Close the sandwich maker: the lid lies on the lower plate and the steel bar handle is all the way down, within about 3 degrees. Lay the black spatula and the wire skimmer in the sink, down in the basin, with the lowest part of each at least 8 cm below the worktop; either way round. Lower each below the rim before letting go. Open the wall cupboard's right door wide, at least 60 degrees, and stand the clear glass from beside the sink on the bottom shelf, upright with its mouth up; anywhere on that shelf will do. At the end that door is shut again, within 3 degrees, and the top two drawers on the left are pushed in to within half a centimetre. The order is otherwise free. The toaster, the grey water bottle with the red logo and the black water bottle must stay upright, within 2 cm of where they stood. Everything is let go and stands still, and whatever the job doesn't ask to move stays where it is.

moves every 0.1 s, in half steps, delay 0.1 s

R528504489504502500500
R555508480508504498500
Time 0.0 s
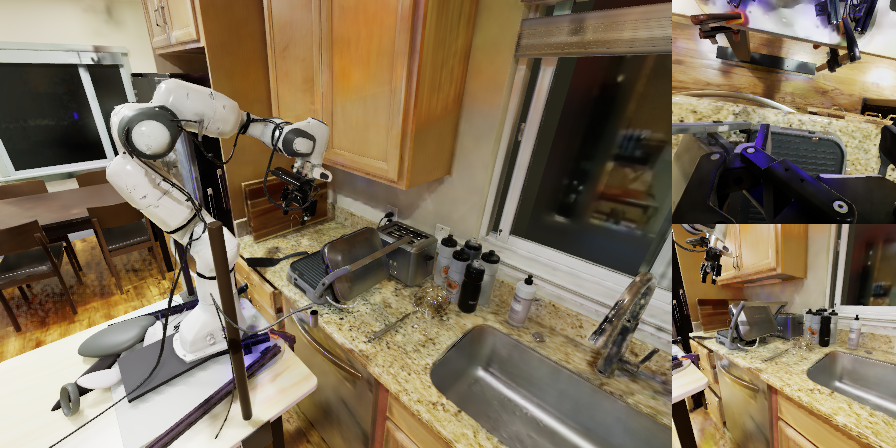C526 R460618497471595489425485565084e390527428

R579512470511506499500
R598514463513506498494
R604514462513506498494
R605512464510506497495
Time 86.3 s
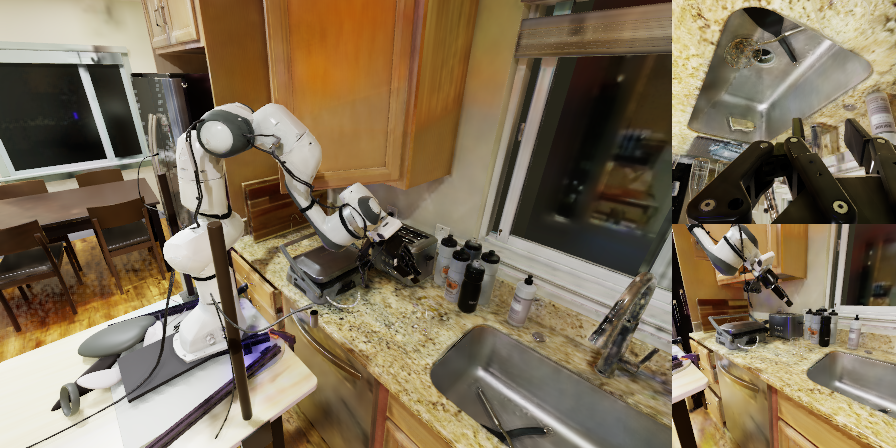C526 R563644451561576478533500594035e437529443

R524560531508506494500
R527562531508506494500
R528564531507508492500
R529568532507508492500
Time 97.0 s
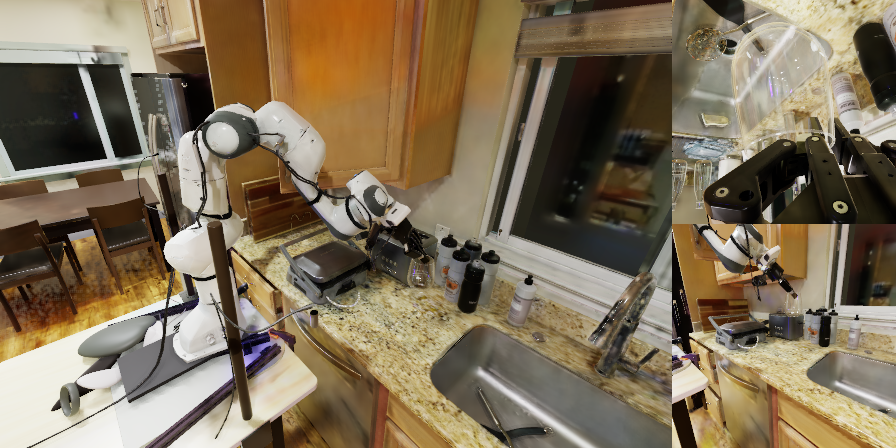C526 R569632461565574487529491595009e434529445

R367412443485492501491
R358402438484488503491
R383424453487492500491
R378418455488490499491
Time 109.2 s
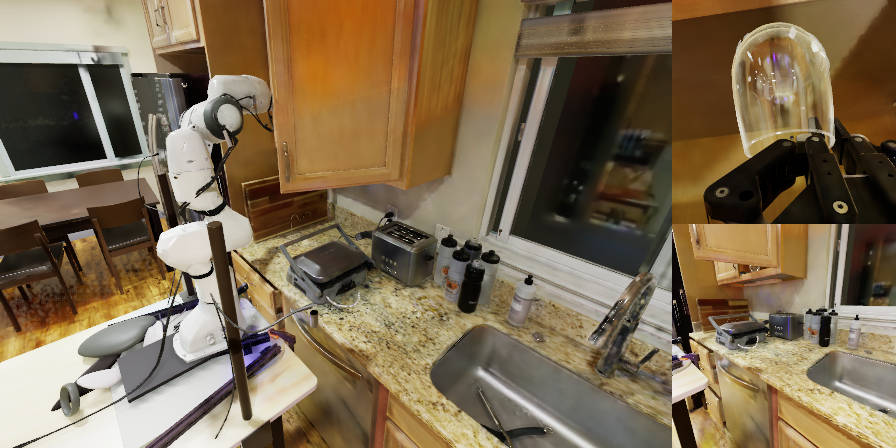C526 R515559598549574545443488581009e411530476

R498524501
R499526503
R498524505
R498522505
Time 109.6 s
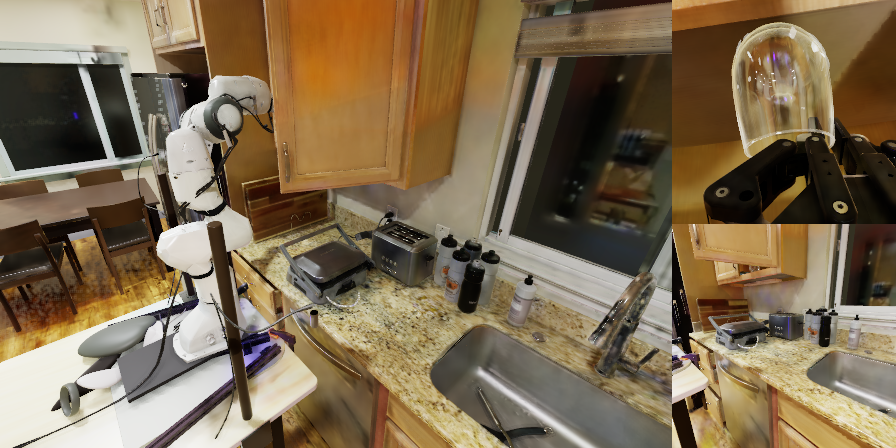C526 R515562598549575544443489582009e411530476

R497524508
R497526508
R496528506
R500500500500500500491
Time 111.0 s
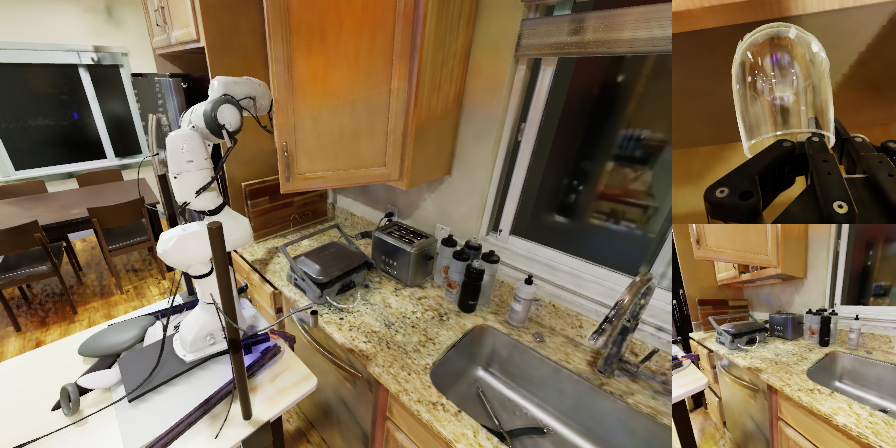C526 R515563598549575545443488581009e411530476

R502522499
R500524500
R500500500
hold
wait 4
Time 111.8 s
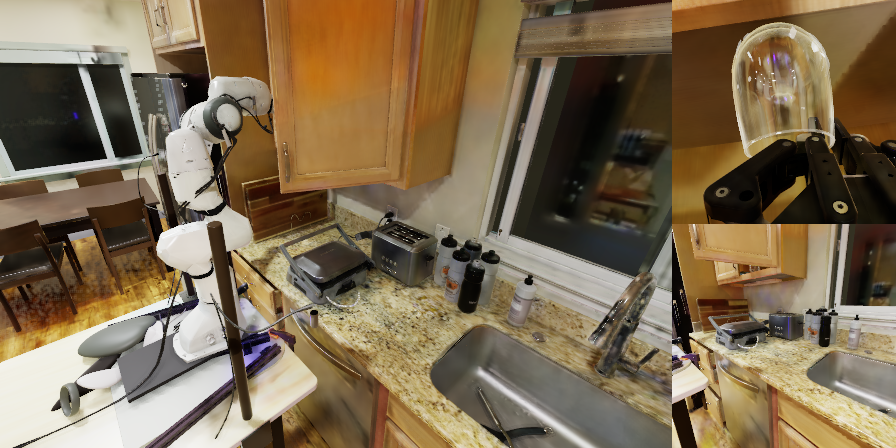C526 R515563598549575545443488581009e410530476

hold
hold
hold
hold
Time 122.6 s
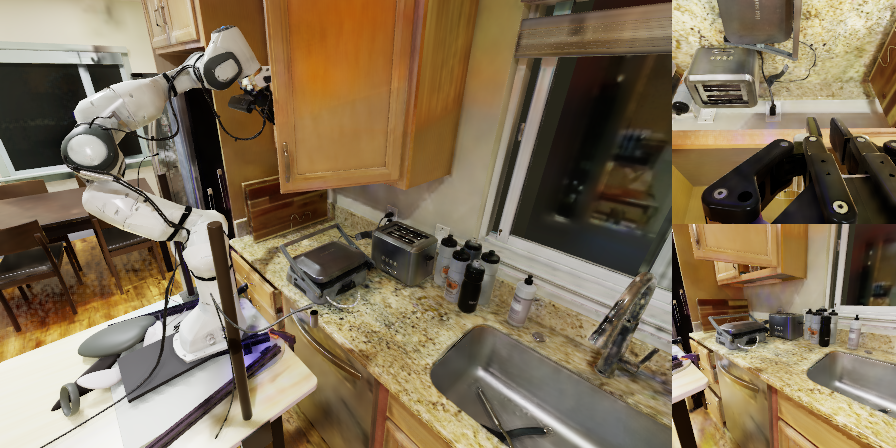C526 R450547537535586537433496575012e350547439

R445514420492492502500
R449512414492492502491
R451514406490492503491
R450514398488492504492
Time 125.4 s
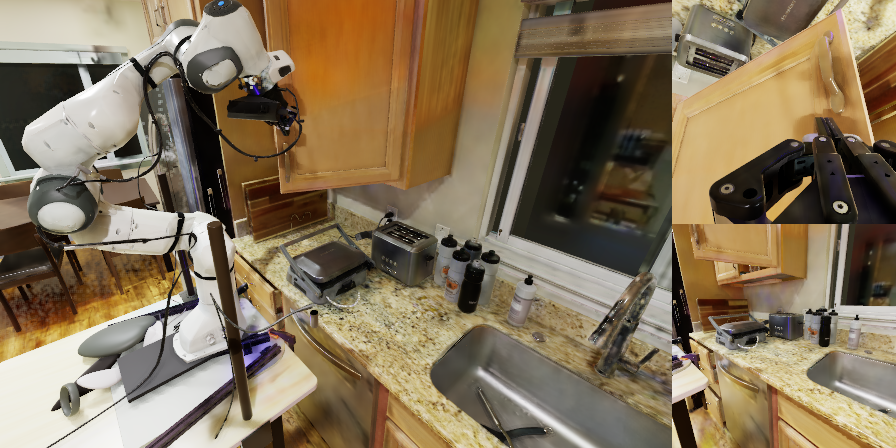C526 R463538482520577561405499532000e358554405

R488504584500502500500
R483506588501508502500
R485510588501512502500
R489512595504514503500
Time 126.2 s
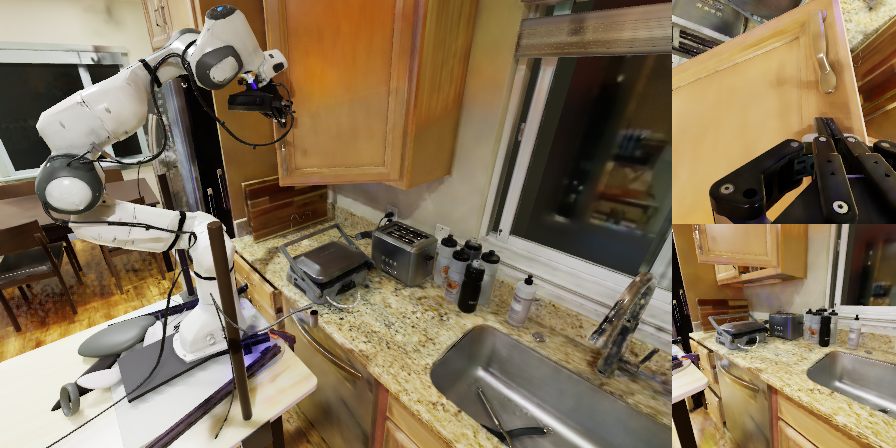C526 R456536508524577559407501537000e357550411

R505514596502516504500
R510512598502516504500
R513508598504518503500
R514504596504516503500
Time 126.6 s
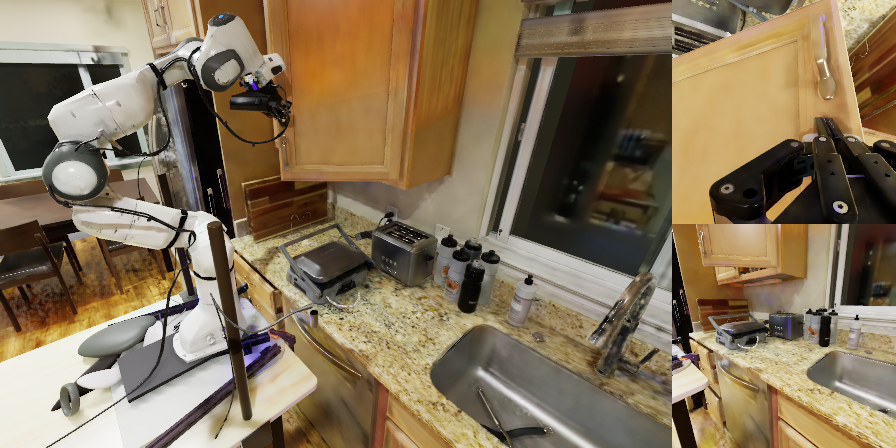C526 R455538522528577557410501543000e357547417

R519502598504516503500
R522500599501516502500
R525498597501516502500
R529498599502516504500
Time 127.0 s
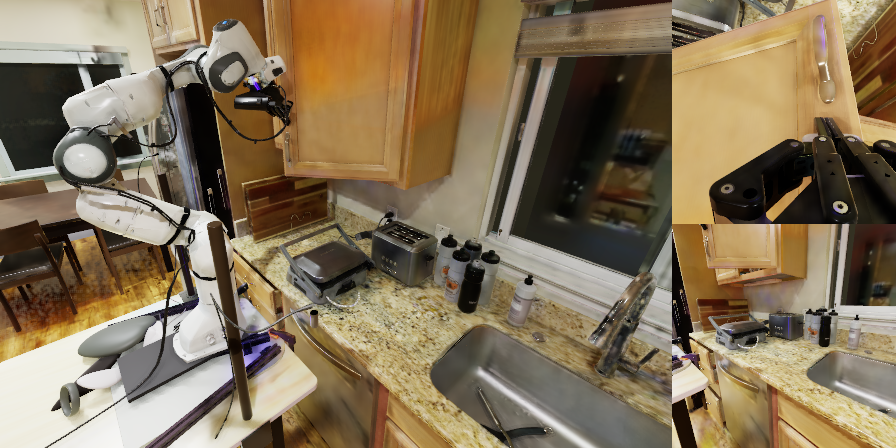C526 R456539536532577555413501550000e358543425

R532496602504516503500
R533496599504516503500
R538496600504516503500
R541496598504516503500
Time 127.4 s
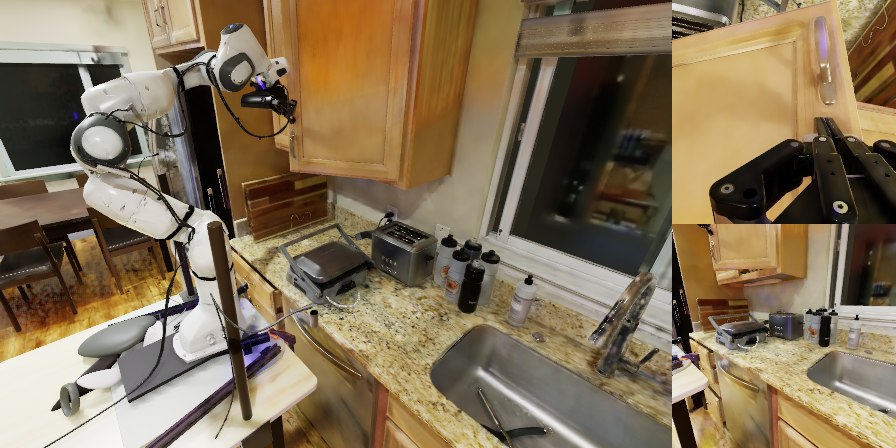C526 R459539550536577552417501556000e362538434

R542494595503516501500
R549494594503516501500
R552494592502516499500
R553492590499516498500
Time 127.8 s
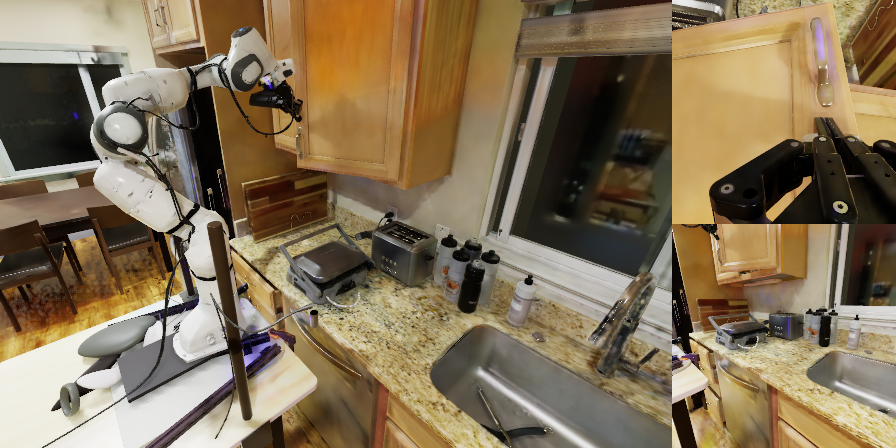C526 R463539563538577551421499561000e367534444

R558492587499516498500
R561490588499516498500
R562490585501516497500
R567490585502516499500
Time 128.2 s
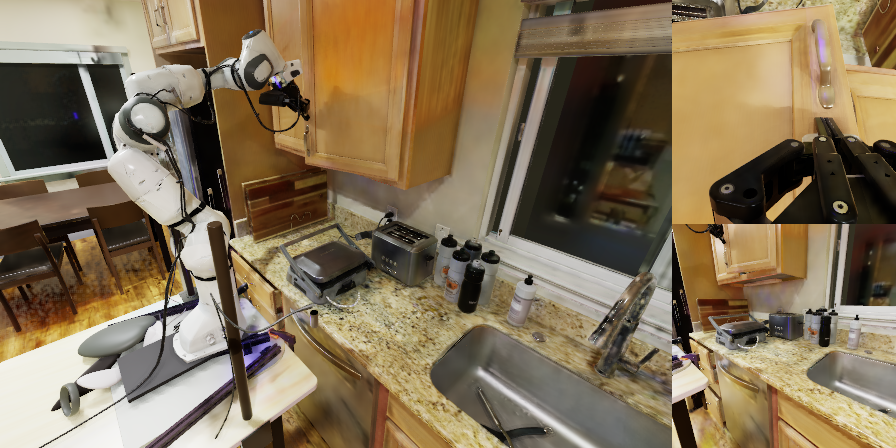C526 R470540575542578547426499567000e376530454

R565490582502516499500
R560488573502514499500
R551486562504510498500
R543486550504508498500
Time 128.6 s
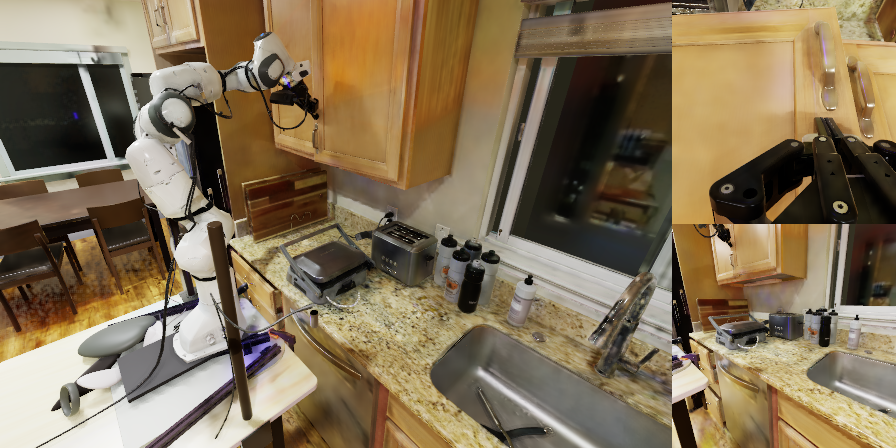C526 R479540586545578544431500572000e386528462

R534488541504506498500
R528490535503506496500
R521492530
R519494524
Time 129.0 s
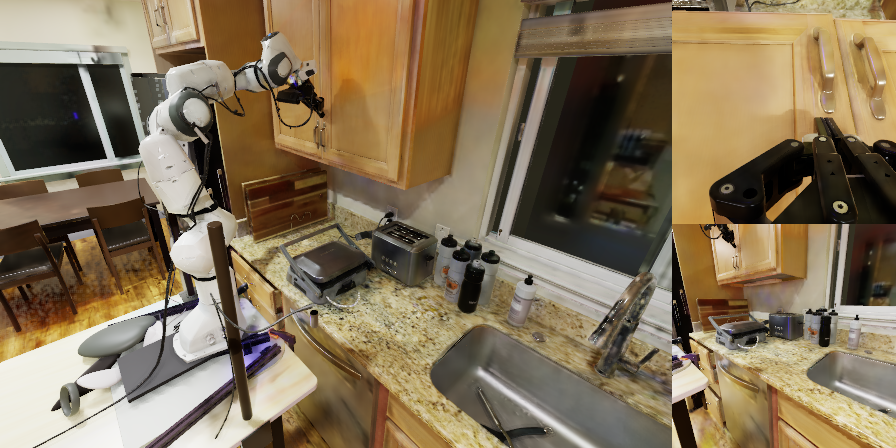C526 R484539591546578543433499574000e395527465

R515494522
R515496522501504497500
R514498520
R512498516
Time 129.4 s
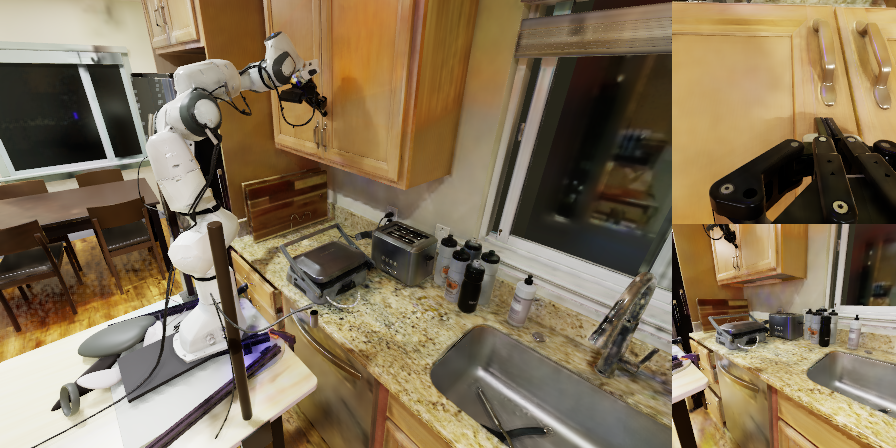C526 R486539594547577543434498575000e399527467

R509498513
R509498513
R509498513
R509498513
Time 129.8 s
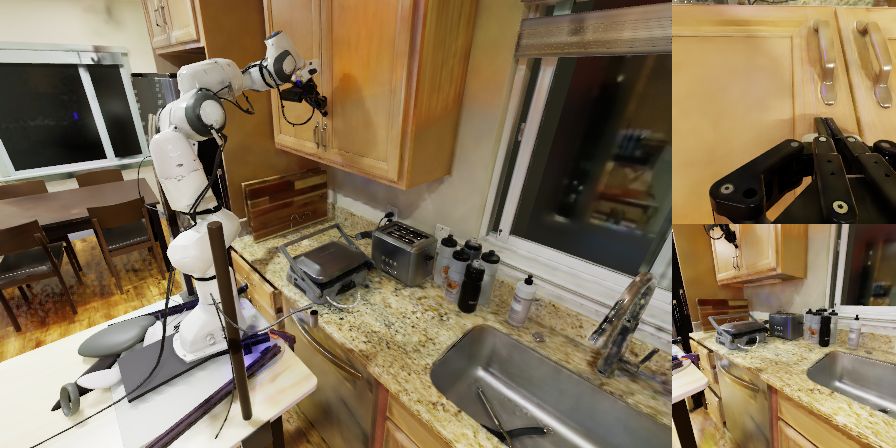C526 R486539594547578541435499576000e401527467

R509498513
R509498513
R509498513
R509498513
R488500493503500496514
R464500473501500497511
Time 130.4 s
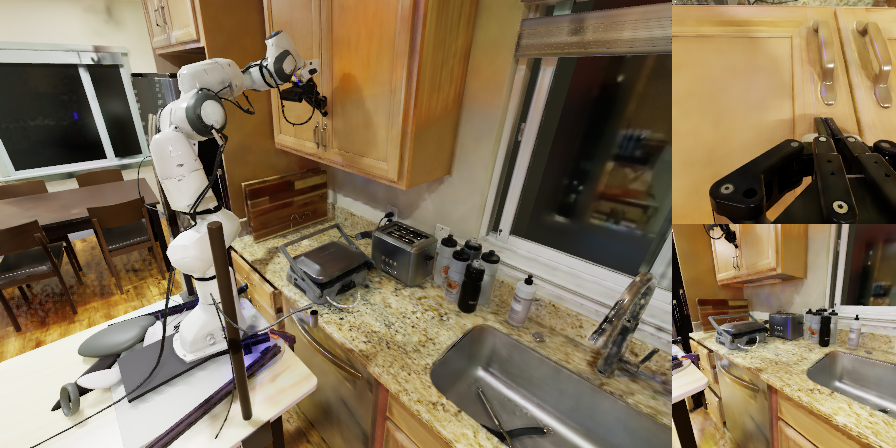C526 R486539594546578541435499576001e401527467

R443502452502500499509
R446502449
R439520443494502496509
R437540440488502499511
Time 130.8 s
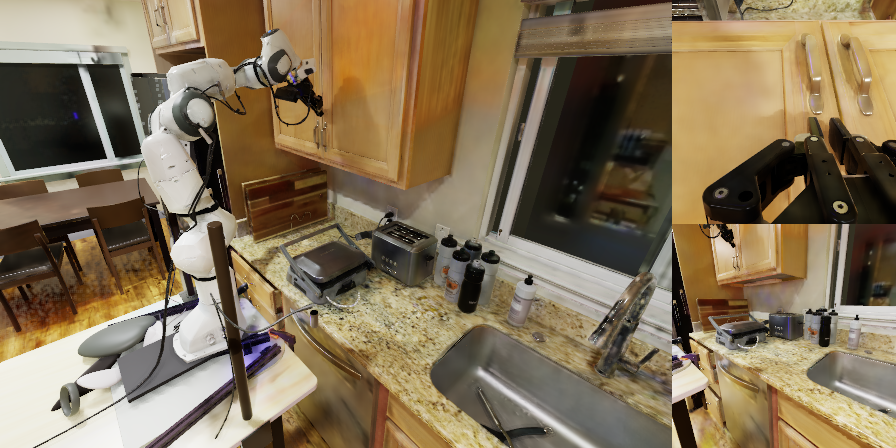C526 R480538591543579544434495575011e395527465

R431560436485502505509
R446552444487500504500
R455562453486500507508
R459576462485500510508
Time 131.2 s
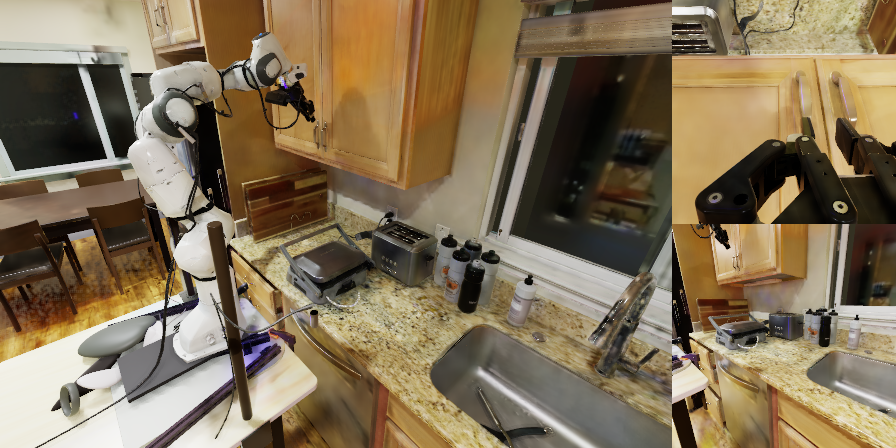C526 R472544586541582540435496575022e386528462

R457592468482498513506
R464578473484498512500
R462580477484498512507
R458582478482498513507
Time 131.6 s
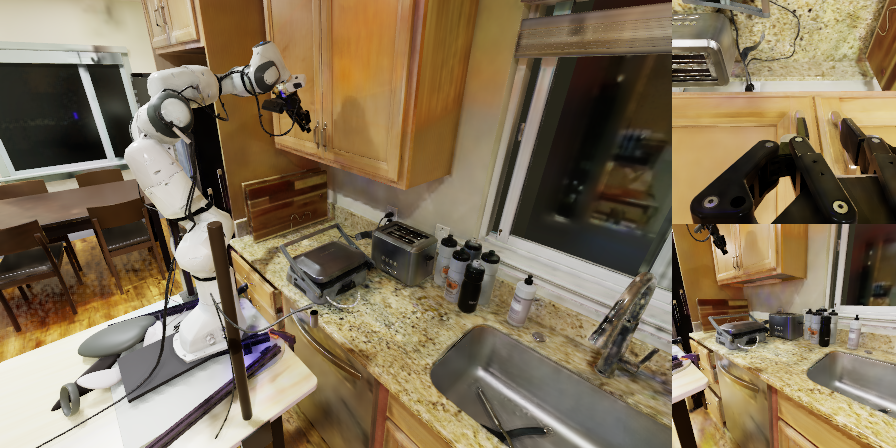C526 R467554583535587534435497576029e383529462

R451594482481496516507
R459580485484498512500
R460582486485498514508
R457584485485498514508
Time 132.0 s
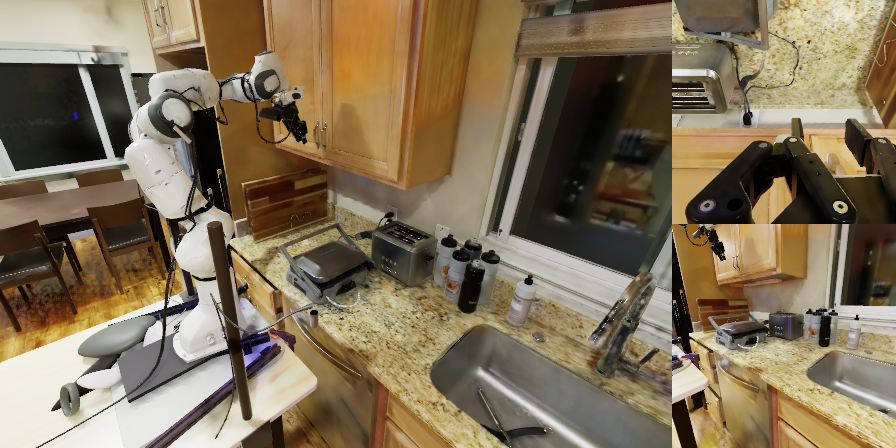C526 R462565582529592527434498575037e383529462

R453594485484498517506
R460578486485500514500
R458582487486500516507
R456584488484502517507
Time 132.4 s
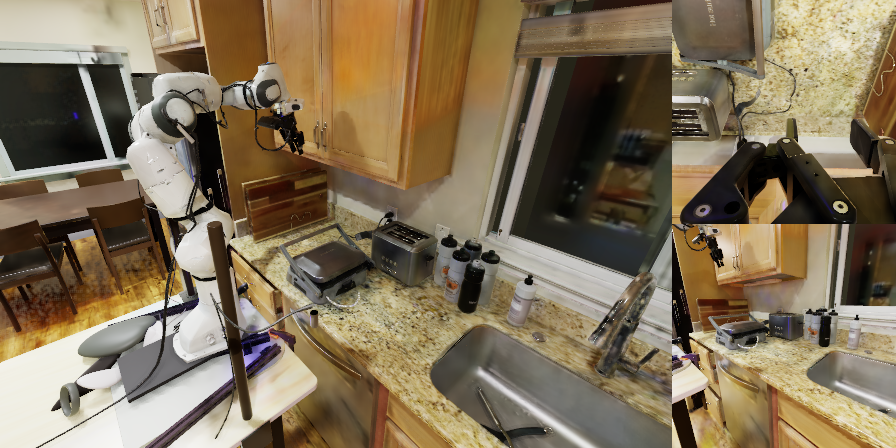C526 R456577581521595521433499574044e384529463

R454592487482502518507
R463578487485502514500
R464580486485502514507
R463584485483502515507
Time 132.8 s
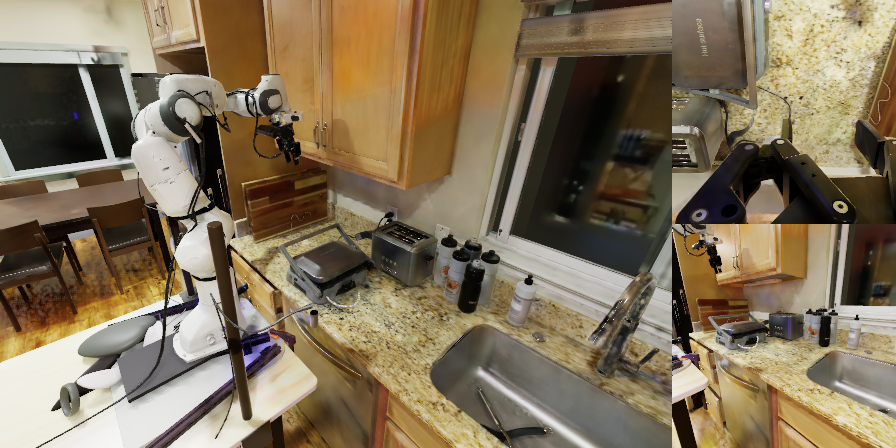C526 R451588580513598514432498574052e387528464

R457592485481502516506
R464578486485502514500
R466580485482502513508
R465584484482500513508
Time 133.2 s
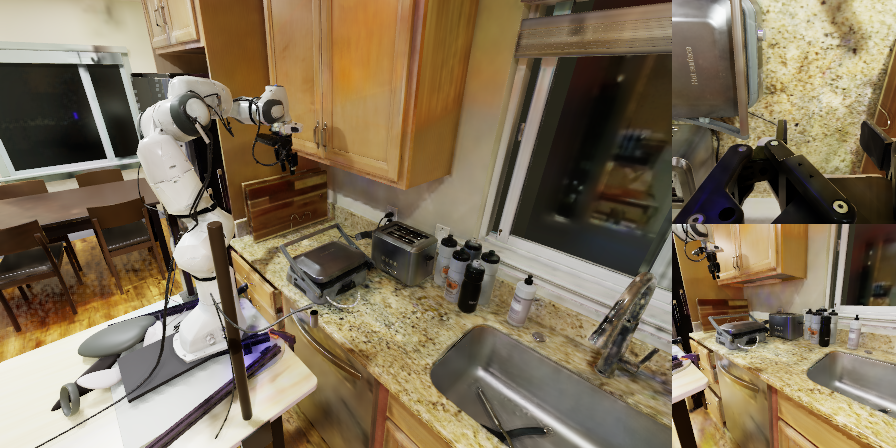C526 R445599580504600508432497574060e391528465

R461592484478500515507
R469578482481500512500
R466580485481500512507
R466578485482500513507
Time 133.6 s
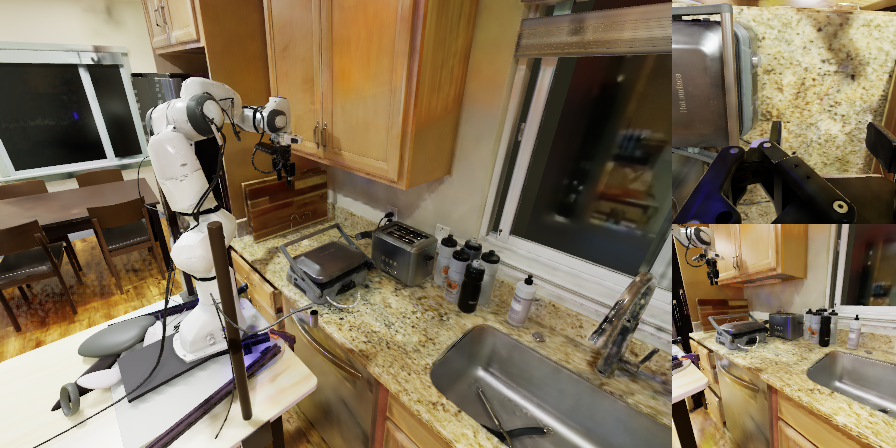C526 R440610578497600500432498573067e400527467

R471564490485500510507
R462570494488498517500
R464560500491498518500
R453576501487498520508
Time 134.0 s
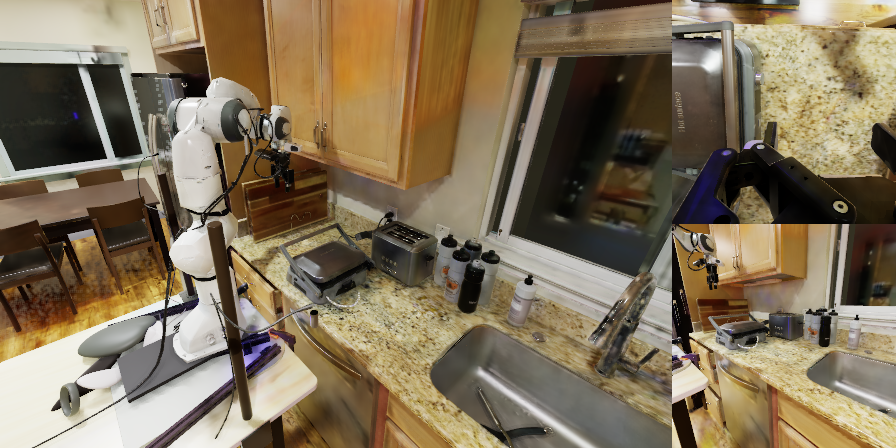C526 R437618577493600493432500574074e417527466

R445590501484498517508
R438600501479498517507
R447584501482498513500
R448584503489498505500
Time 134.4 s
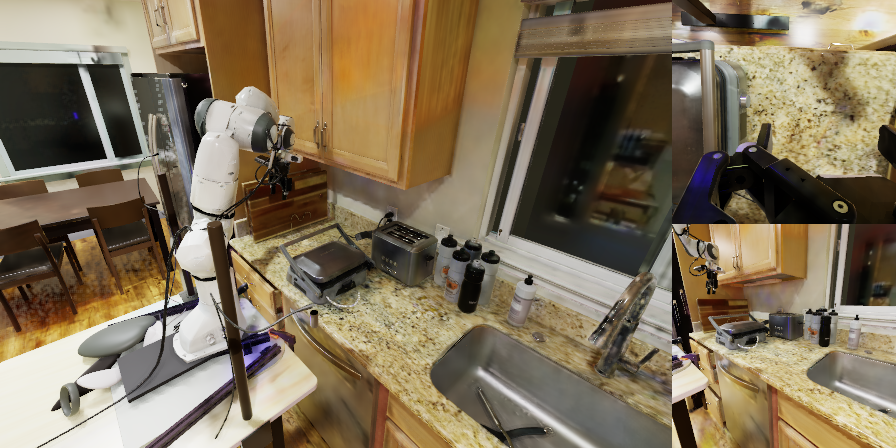C526 R431628577483598488432497574082e432532469

R449584505497500499500
R446592509505502493500
R453582505506502490500
R450588502509502487500
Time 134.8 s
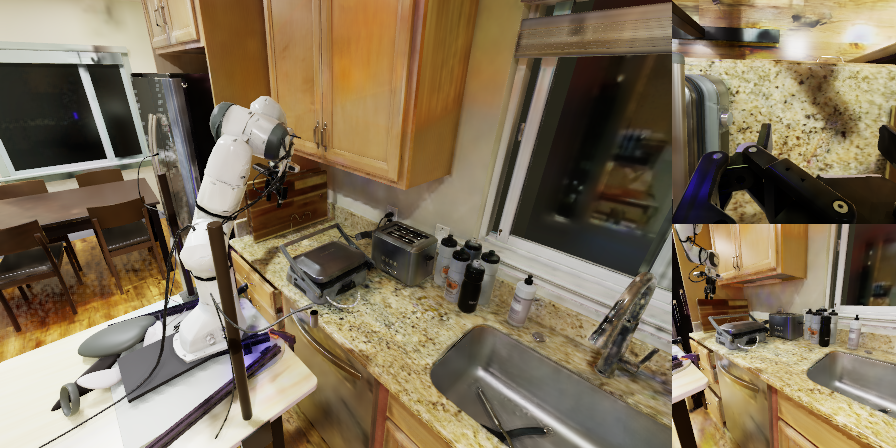C526 R424637579478597488433494574082e439535473

R448590503514502482500
R443598506517504480500
R451586500514502482500
R449586501514502480500
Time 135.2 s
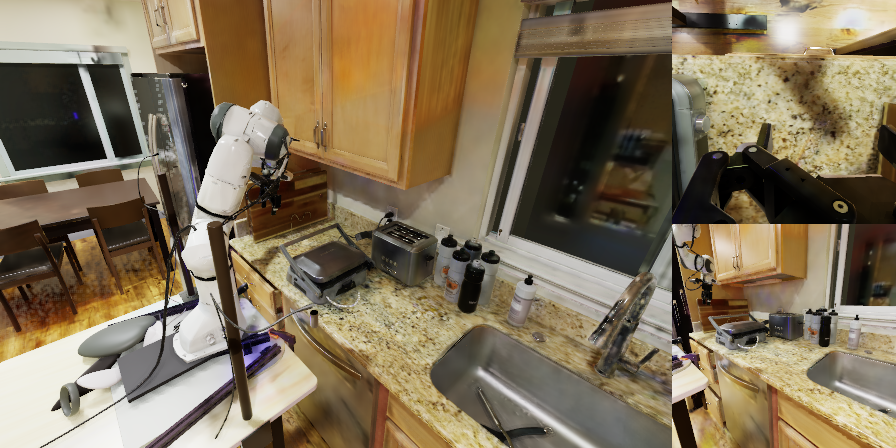C526 R417647582481598496435490575082e439536474

R449586505517502480500
R442590509519504480500
R448578503514502484500
R445578502514502484500
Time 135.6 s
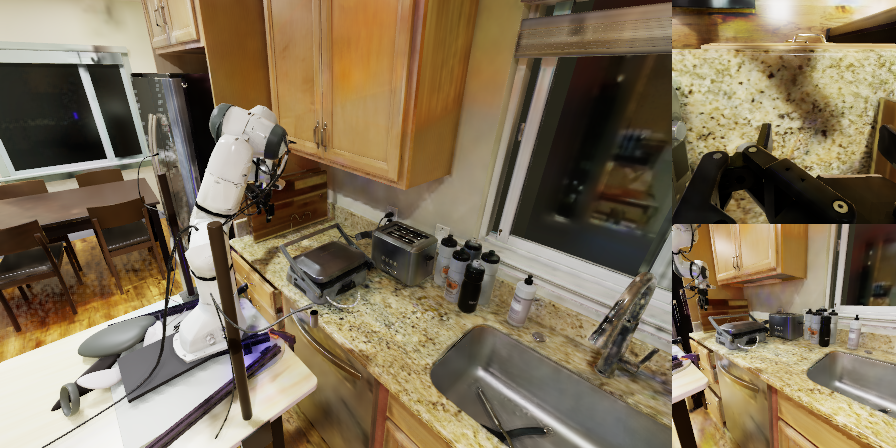C526 R410657585487599505436487576082e437537478

R443580506517502485500
R436586509521504483500
R439576503516502488500
R436576502516502488500
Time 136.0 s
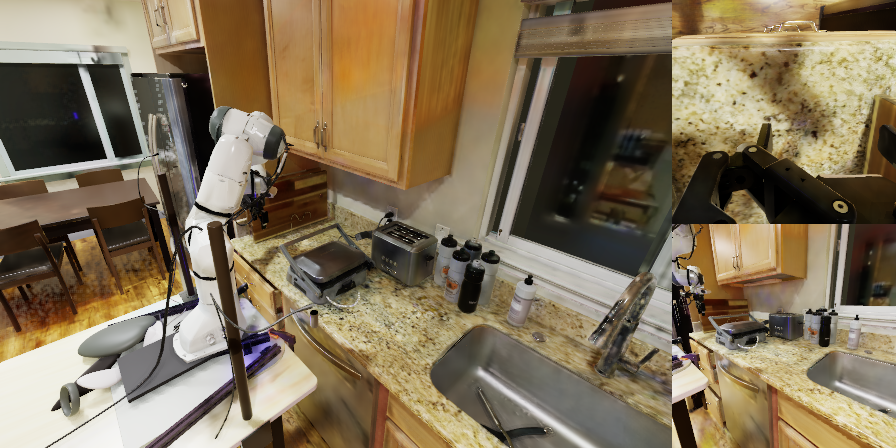C526 R404667588493599514438485577082e434539484

R436576505518502487500
R431582509520502486500
R436570502517500489500
R434570506517500489500
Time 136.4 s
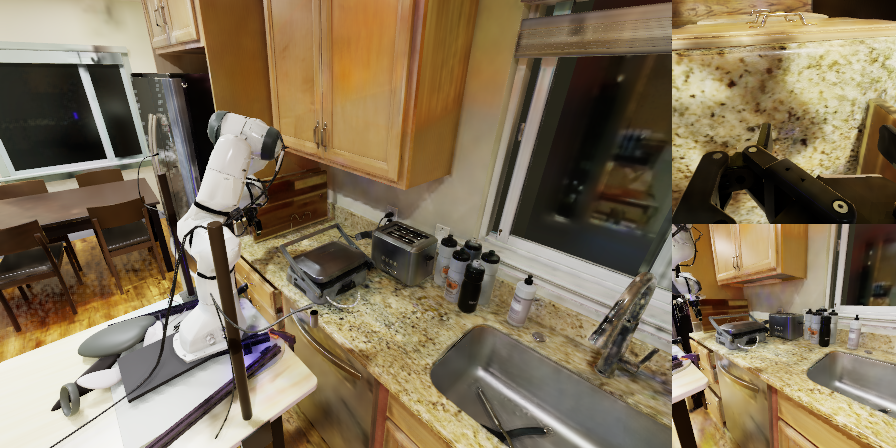C526 R396677590500597523439482577082e429542492

R435570512520500490500
R427576516522500489500
R434566510516500492500
R431570509516500492500
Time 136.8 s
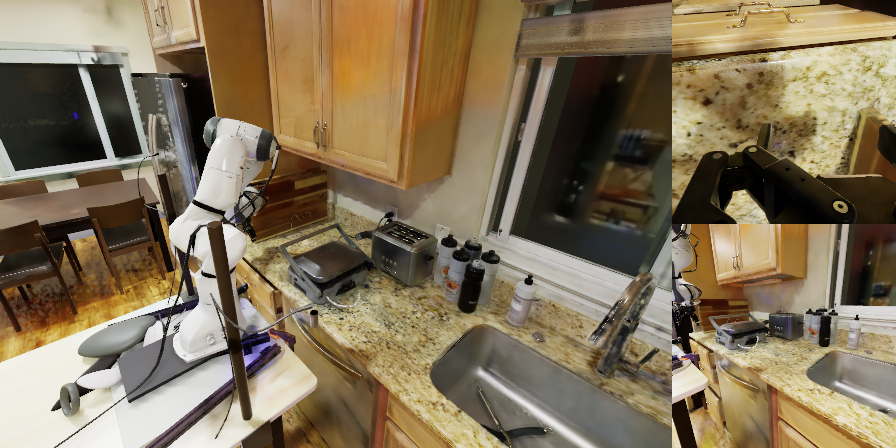C526 R389685593506595532440478577082e423546499

R431572514518500491500
R427580516520500490500
R438570510516498492500
R436574511515500490500
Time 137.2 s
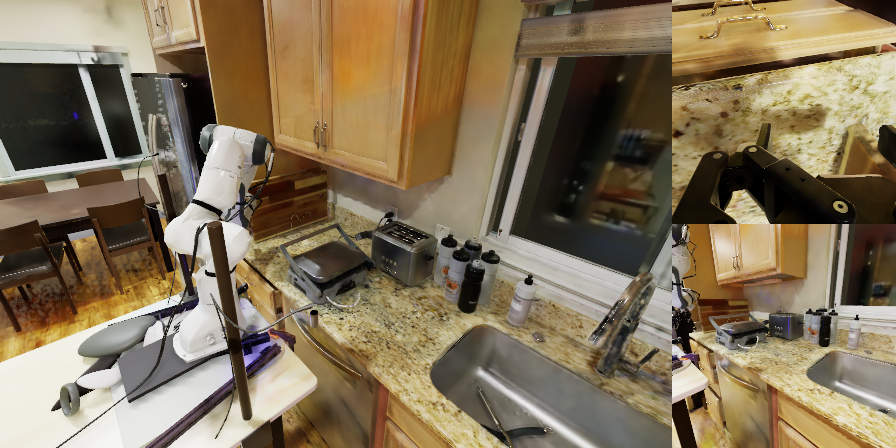C526 R381694596510591540441473576082e416552507

R436576514519500488500
R432582516521500488500
R438572510517498489500
R436576509517498489500
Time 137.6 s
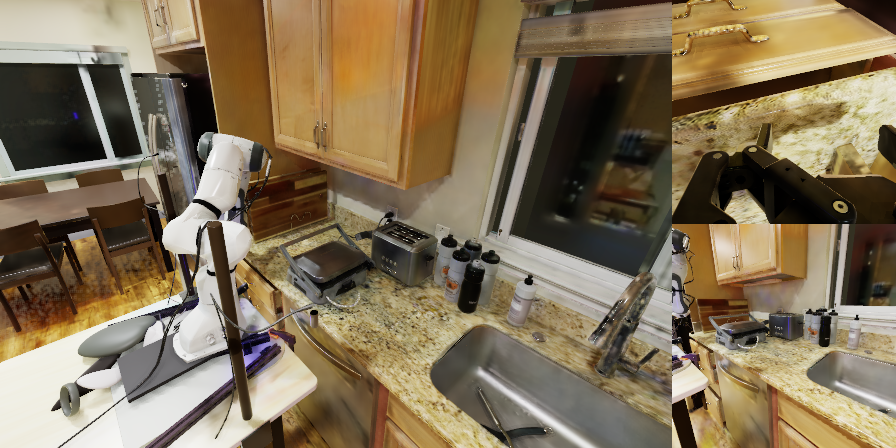C526 R374703599515587548442469575082e411560513

R434576510519500488500e503588547
R428582513521500488500e543620555
R434572506516498492500
R437584504513500496500
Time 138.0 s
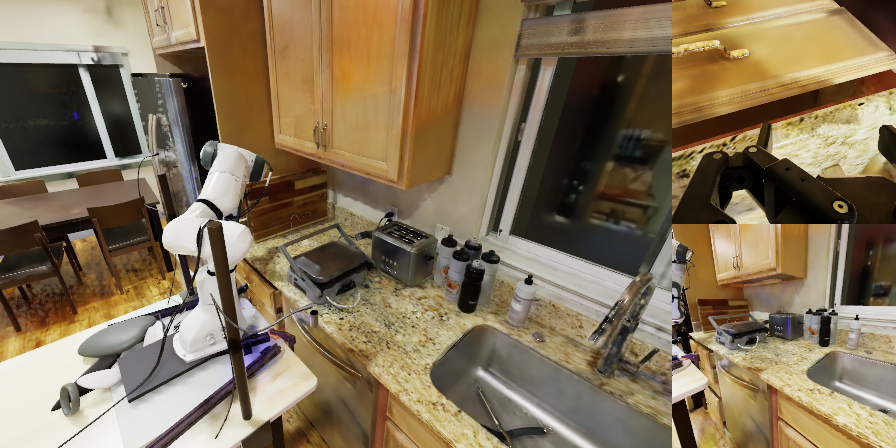C526 R367711602523580556441466573082e410571519

R443592506515500495500e549652541
R435600508519500493500e536672536
R435590499514498497500
R442600495508498498500
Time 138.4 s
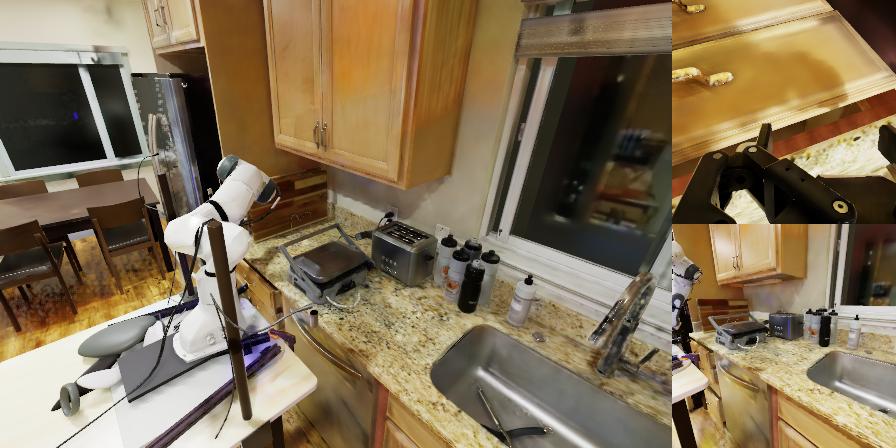C526 R362720606528573562441462571082e417589524

R446604495e497632508
R448604499503494501500e490630503
R450588493500492500500
R456598488497490499500
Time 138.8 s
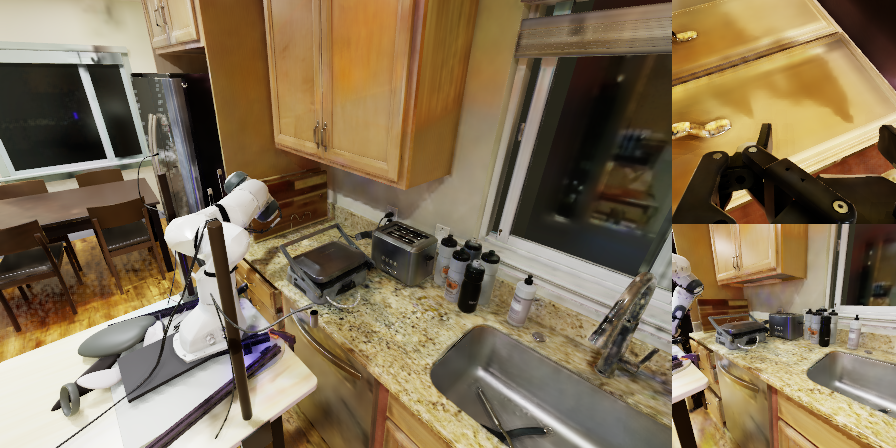C526 R359732608529571564443459572082e418606526

R459600489499488498500
R460602491499488498500e472600489
R454592489499486498500e470588488
R451588486499486498500
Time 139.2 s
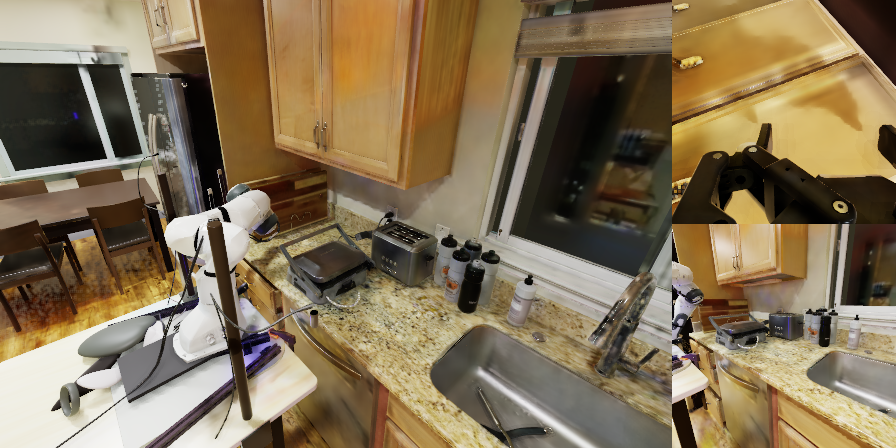C526 R360744609530571563445459573082e418618525

R449578487499484498500
R447568488499484498500
R446558489499482498500
R446550486499482498500
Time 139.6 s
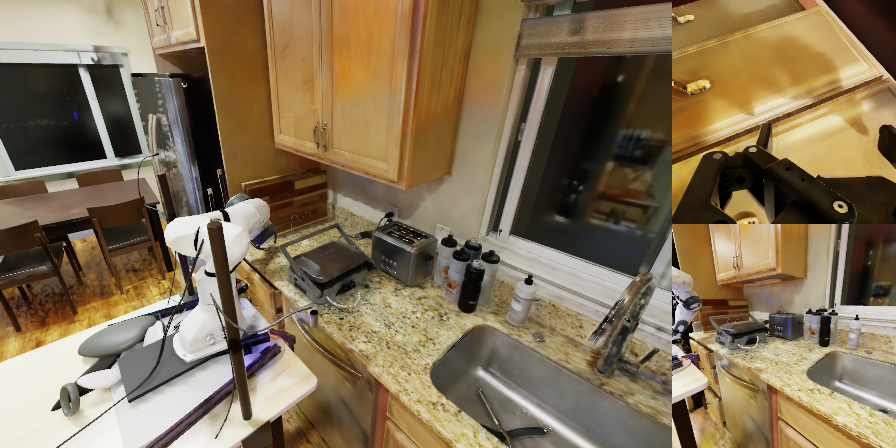C526 R360754609531571562445460573082e415627523

R448544485499482498500
R447540484499482498500
R449536483500482500500
R449536483500480500500e457512499
